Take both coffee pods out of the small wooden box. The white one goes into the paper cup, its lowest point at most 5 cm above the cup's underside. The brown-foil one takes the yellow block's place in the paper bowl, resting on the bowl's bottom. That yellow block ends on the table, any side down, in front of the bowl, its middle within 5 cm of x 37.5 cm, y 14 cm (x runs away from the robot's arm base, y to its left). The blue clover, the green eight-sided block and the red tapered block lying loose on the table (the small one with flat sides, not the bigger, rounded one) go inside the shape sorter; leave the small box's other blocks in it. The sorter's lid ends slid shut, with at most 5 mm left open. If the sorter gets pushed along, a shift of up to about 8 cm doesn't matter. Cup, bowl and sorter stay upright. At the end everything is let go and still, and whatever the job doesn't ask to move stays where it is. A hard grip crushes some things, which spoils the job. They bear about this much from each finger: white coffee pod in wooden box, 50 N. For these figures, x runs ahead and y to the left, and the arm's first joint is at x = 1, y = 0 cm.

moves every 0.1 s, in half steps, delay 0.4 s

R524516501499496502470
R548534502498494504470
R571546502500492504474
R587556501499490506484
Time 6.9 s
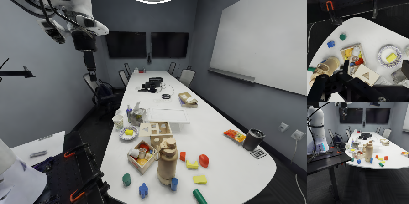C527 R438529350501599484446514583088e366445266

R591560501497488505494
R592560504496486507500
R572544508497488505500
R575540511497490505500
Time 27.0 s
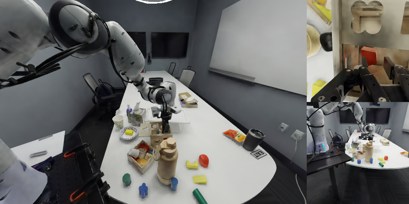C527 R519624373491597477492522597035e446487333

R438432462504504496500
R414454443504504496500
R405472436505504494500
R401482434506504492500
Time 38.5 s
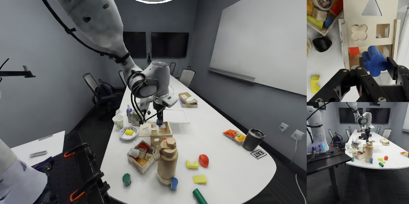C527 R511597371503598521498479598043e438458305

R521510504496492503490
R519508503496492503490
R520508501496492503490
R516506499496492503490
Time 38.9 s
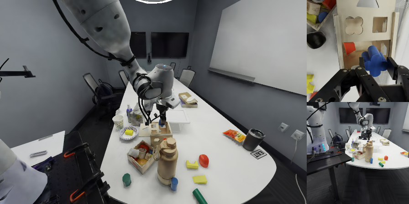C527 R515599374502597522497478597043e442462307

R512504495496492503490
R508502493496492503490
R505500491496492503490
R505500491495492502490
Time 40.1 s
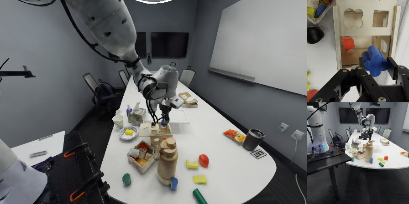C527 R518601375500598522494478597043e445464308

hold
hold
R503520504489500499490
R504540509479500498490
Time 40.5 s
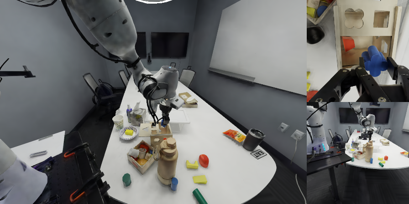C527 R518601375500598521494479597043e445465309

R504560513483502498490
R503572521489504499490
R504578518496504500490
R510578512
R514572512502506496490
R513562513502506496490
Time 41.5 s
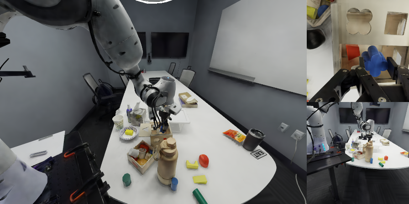C527 R517618376498599512491488599043e450475316

R509520509502506496490
R509522509502506496490
R507522508503506495490
R508524511503506495490
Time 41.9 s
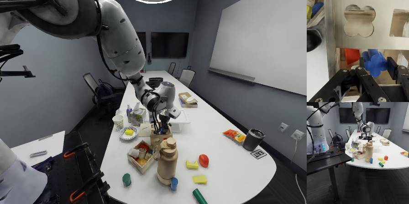C527 R518623377498599512490488599043e452479318

R506522510503506495490
R507514508502506496490
R507508508502506496490
R508504506503506495490
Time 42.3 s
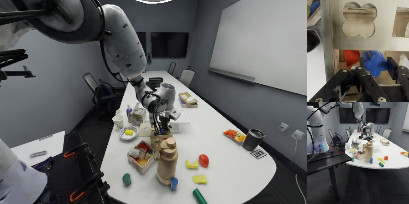C527 R518626378498599512491488599043e453481318

R508502506503506495490
R506502505502506496490
R503502504502506496490
hold
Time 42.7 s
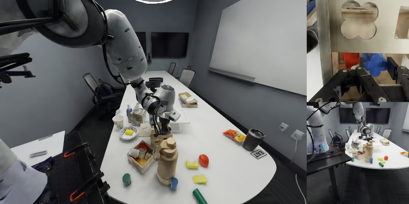C527 R518628378498599512491488599043e453482319

hold
hold
R497498496
R497498496
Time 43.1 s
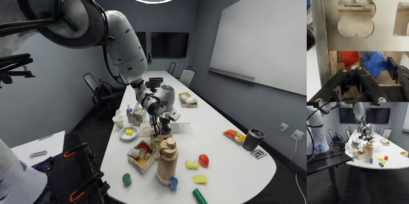C527 R519628379500599513493487599043e453483319

R497498496
R496498498
R495498497
R496498498
R496498498
R498496499
R498496499
R498496499
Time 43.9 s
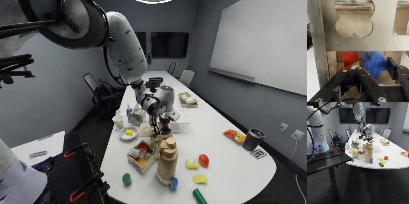C527 R519628379501599513493487599043e454483319

R498496499500500500514
R498496499
R498494499
R498494499500500500496
R498466495
R499438493
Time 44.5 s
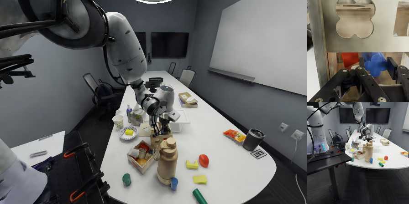C527 R519628379501599513493487599049e453483319

R499414488
R496400482
R488384480497504510500
R481372479496510516500
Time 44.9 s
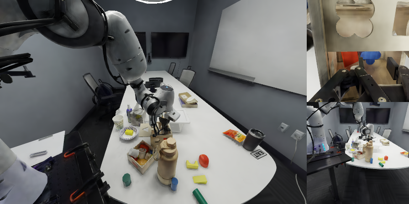C527 R519626379502599514493487599045e452480318

R455396470496514521500
R430426460496516521500
R411456450498516521500
R426482460498512517500
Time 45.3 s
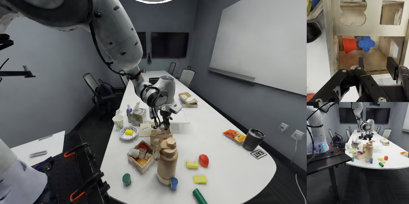C527 R521610377502599512494488599045e447472315

R425496458499510515500
R422504456500508513500
R413508454502510514500
R432504466504508511500
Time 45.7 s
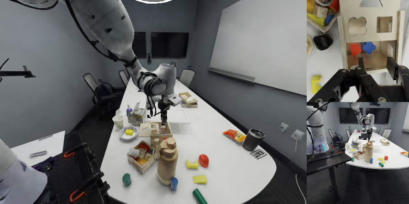C527 R512600371496599510502490599045e441463311

R435502465504508509500
R431504463503508508500
R425506458503508508500
R439504469504506506500
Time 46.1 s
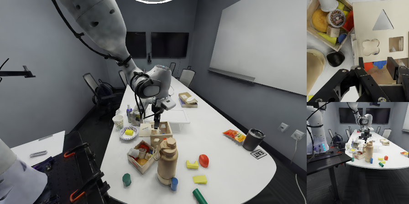C527 R501602364490599509507492599045e437458309

R442504464504508506500
R440506459505508507500
R436508450504508509500
R450506461505506507500
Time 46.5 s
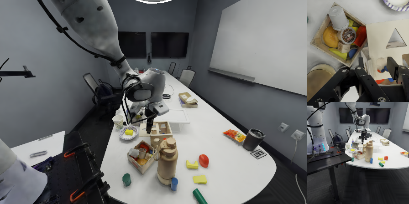C527 R491604357487599508511494599045e434455306

R458506454504506506519
R464508448505506507519
R463512436505506507515
R473508451506504505506
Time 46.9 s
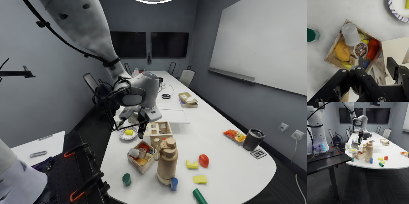C527 R482607349483598508517495598045e431453304

R484510447504504504500
R491510442504506506500
R495514430504506506500
R501510445504504504500
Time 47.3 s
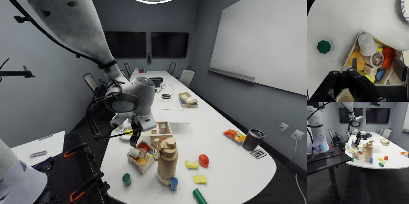C527 R475609339479597508522496597064e430451301

R505516442505504507500
R507524441505506507500
R507530437505506507500
R508530448505504507500
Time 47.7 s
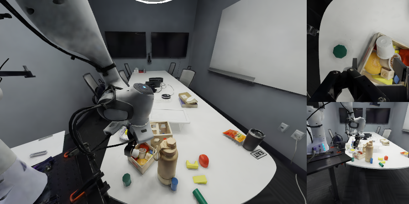C527 R473612328476597508526498596064e431451298

R507540463504504509500
R506546479504504509500
R507548490505502507500
R513548496505502507500
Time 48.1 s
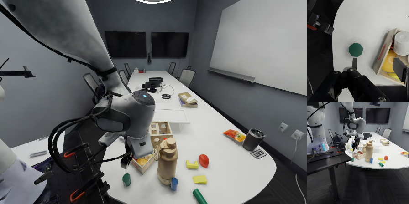C527 R472614317474596509530499595064e433452295

R521544499506502505500
R524540501505502503500
R525536504505502503500
R523534503505502503500
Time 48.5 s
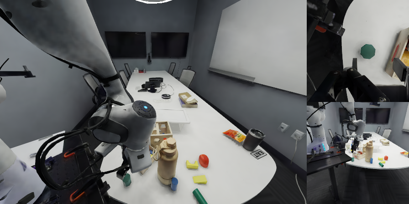C527 R469619312470595509533502594064e436454294

R523532503505502503500
R525532504506502501500
R524528505506500501500
R525524508506500501500
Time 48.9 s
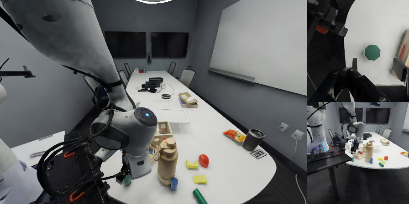C527 R469622311469594509535503594064e440456294

R526520511506498501500
R526516511507498499500
R525514513507498499500
R523514512507498499500
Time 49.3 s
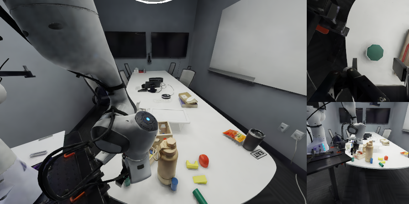C527 R469624310468594509536503593064e441458294

R520514510
R513512509
R505508507
R501502507
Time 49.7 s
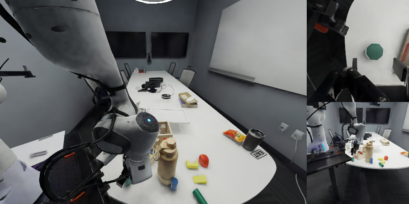C527 R470625310468594510536502593064e443459293

R498498504
R497494501
R498494499
R498494499
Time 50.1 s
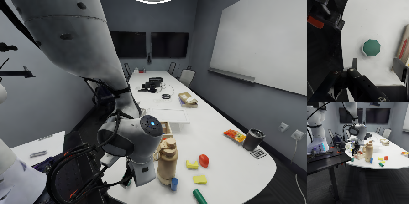C527 R472627311468594512535500594064e445461293

R498494499
R498494499
R498494499
R498494499
R498494499
R490514502
R482534504
R482534504
R480550503
R481556502
R483558503
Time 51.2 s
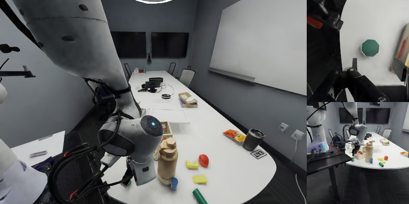C527 R472627312468594512535500594064e446461293

R488548501
R490544502
R495538502
R498538504
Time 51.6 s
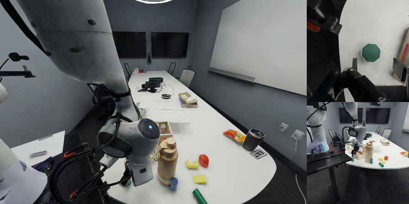C527 R469632312468594512535500593064e448464294

R498538504
R498538504
R500538504
R500536504
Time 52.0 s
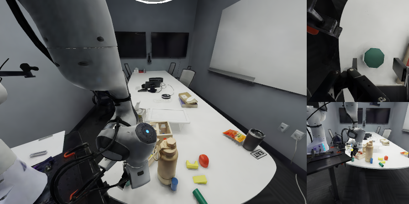C527 R467635313467594512535501594064e451467294

R503532504
R504526502
R506522501
R506520501
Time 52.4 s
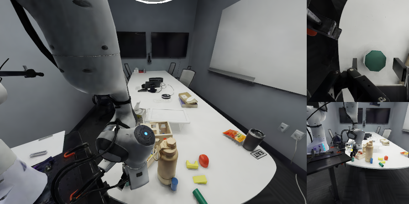C527 R466638313467594512535501594064e452469294

R506520501
R504520502
R504518502
R502514501
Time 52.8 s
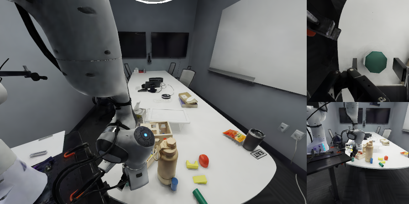C527 R466639313467594512535501594064e453470294

R502508501
hold
hold
R500496500
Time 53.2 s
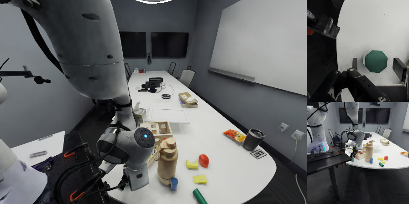C527 R466641313468594512535500594064e454471295

R500496500
R498496499
R498496499
R498496499
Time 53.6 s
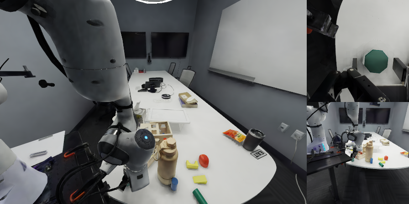C527 R467642313468594512535500594064e455472295

R498496499
R498496499
R498496499
R498496499500500500460
R498494499500500500460
R498494499500500500460
R498494499500500500460
R498494499499500502460
R496496498499500502461
R496496498499500502461
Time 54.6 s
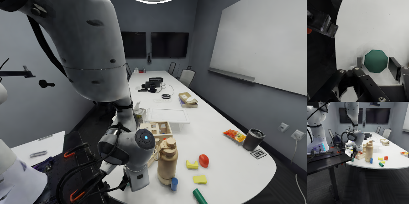C527 R467642313468594512535500594041e455472295

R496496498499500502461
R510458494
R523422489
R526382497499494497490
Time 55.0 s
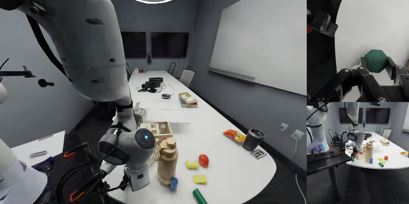C527 R467641313468594512535500594039e454471294

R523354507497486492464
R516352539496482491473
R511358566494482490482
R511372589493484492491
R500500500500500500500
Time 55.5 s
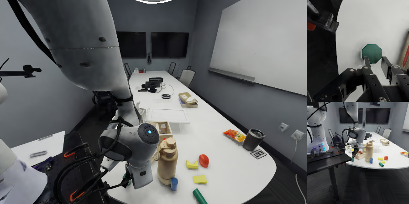C527 R472630313469594513534498594017e446463294

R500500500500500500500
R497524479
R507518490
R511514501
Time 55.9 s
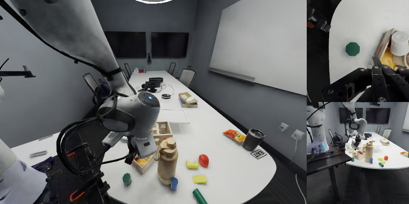C527 R474611325473596510525496597000e433452296

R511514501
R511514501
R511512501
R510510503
